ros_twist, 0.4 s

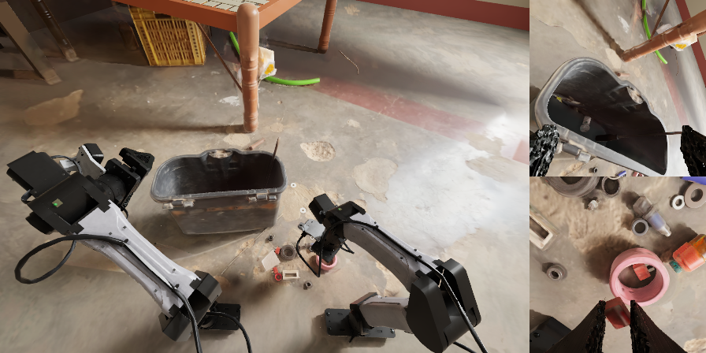R 184 -131 94, -1 0 -100, 76 -64 -1, 21. L 236 361 427, 87 -9 -49, 34 -62 71, 94. Camera -101 56 850, 62 2 -78, 4 -100 1

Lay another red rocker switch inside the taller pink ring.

right_twist: {linear: {x: -0.017, y: -0.034, z: -0.097}, angular: {x: -0.03, y: 0.09, z: -0.11}}
right_gripper: {position: 0.006}
left_twist: {linear: {x: 0.000, y: 0.000, z: 0.000}, angular: {x: 0.00, y: 0.00, z: 0.00}}
left_gripper: {position: 0.094}
